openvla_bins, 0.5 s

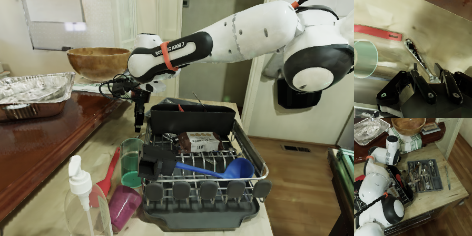R -157 35 808, -18 89 41, -20 -45 87, 42. Camera 454, 4 -89 -45

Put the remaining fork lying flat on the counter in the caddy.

127 143 136 128 126 127 127
